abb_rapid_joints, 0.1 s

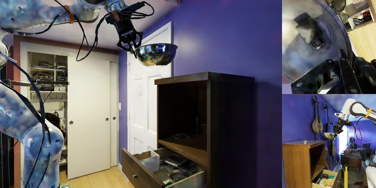R joints 17 -42 -12 -103 -11 90 -60, 366 -53 689, 46 0 -89, -80 44 -42, 9. Camera 97 -627 513, 45 89 0, 89 -45 1
MoveAbsJ [16.9,-41.5,-12.2,-103.0,-11.0,89.9,-60.3], vmax, fine, tool0;
g_MoveTo 9.0;

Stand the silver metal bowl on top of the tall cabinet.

MoveAbsJ [18.4,-29.0,-15.8,-89.6,-9.3,87.2,-63.6], vmax, fine, tool0;
g_MoveTo 0.5;
